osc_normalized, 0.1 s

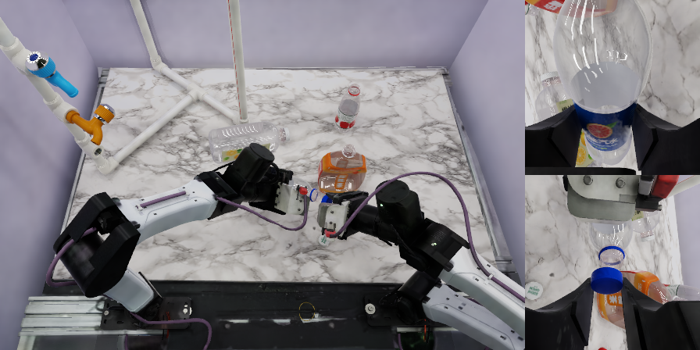R 201 -113 176, 50 75 -44, 75 -11 66, 29. L 280 0 109, 35 -65 -68, -81 16 -57, 49. Camera -168 40 957, 49 -1 -87, -1 -100 0

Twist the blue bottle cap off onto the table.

[-0.038, -0.063, -0.049, -0.100, 0.083, -0.023, 1.00, 0.066, 0.129, 0.045, -0.111, 0.007, 0.160, 0.83]
